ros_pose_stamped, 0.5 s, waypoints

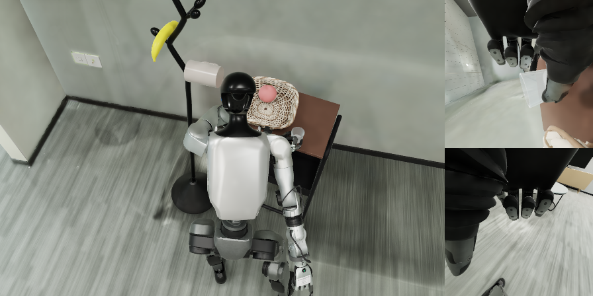R -360 -225 568, 18 -5 -98, 98 3 18, 91, tips -27 -51 133, -35 -166 122, -3 -86 83, 11 -91 81, 23 -97 75. L 143 -254 785, 66 -71 -24, -73 -68 2, 44, tips 1 72 137, 2 132 138, 9 90 84, 21 92 80, 32 98 73. Camera -760 99 2098, 55 -4 -83, -7 -100 0
right_pose: {position: {x: -0.3601, y: -0.2249, z: 0.5681}, orientation: {x: 0.694, y: 0.714, z: 0.044, w: 0.085}}
right_gripper: {position: 0.0910}
right_thumb: {thumb_x: -0.0266, thumb_y: -0.0508, thumb_z: 0.1326}
right_index: {index_x: -0.0347, index_y: -0.1660, index_z: 0.1222}
right_middle: {middle_x: -0.0027, middle_y: -0.0859, middle_z: 0.0834}
right_ring: {ring_x: 0.0105, ring_y: -0.0905, ring_z: 0.0814}
right_little: {little_x: 0.0230, little_y: -0.0973, little_z: 0.0752}
left_pose: {position: {x: 0.1434, y: -0.2537, z: 0.7851}, orientation: {x: 0.724, y: -0.310, z: 0.562, w: 0.252}}
left_gripper: {position: 0.0444}
left_thumb: {thumb_x: 0.0013, thumb_y: 0.0725, thumb_z: 0.1372}
left_index: {index_x: 0.0017, index_y: 0.1321, index_z: 0.1385}
left_middle: {middle_x: 0.0086, middle_y: 0.0900, middle_z: 0.0841}
left_ring: {ring_x: 0.0213, ring_y: 0.0923, ring_z: 0.0804}
left_little: {little_x: 0.0316, little_y: 0.0983, little_z: 0.0727}

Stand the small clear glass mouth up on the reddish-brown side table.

right_pose: {position: {x: -0.3602, y: -0.2249, z: 0.5683}, orientation: {x: 0.694, y: 0.714, z: 0.044, w: 0.085}}
left_pose: {position: {x: 0.1445, y: -0.2531, z: 0.7727}, orientation: {x: 0.722, y: -0.312, z: 0.564, w: 0.252}}
left_gripper: {position: 0.0000}
left_thumb: {thumb_x: 0.0011, thumb_y: 0.0721, thumb_z: 0.1373}
